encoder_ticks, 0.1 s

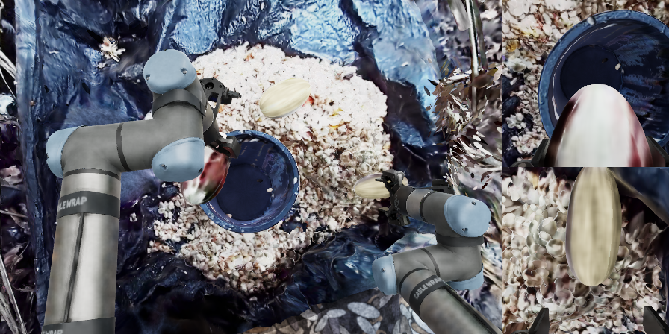R joints -94 -96 -141 -10 95 92, 449 -423 162, 40 6 -91, -91 10 -40, 85. L joints -100 -117 -67 -90 84 26, 633 10 343, -9 -10 -99, -57 -81 13, 85. Camera 344 1 1057, 31 -9 -95, -28 -96 0
979,960,449,1931,3128,3091,85,913,713,1286,1029,3004,2342,85

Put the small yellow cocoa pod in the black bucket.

907,911,474,1946,3153,3040,87,840,622,1425,974,3002,2268,44
